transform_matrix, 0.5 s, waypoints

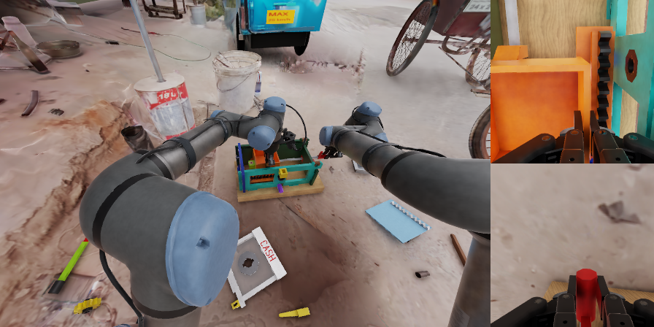R 751 -368 89, 14 19 -97, -97 -17 -17, 20. L 620 -53 145, -1 0 -100, -99 -17 1, 7. Camera 94 4 750, 66 6 -75, 6 -100 -3
right matrix: 0.196 -0.971 0.140 0.751 -0.967 -0.168 0.190 -0.368 -0.161 -0.172 -0.972 0.089; gripper: 0.020
left matrix: 0.167 -0.986 -0.007 0.620 -0.986 -0.168 0.003 -0.053 -0.004 0.006 -1.000 0.145; gripper: 0.007

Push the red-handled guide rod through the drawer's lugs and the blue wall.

right matrix: 0.197 -0.970 0.139 0.748 -0.967 -0.169 0.193 -0.355 -0.164 -0.173 -0.971 0.090; gripper: 0.000
left matrix: 0.168 -0.986 -0.004 0.617 -0.986 -0.168 0.003 -0.038 -0.003 0.003 -1.000 0.145; gripper: 0.000
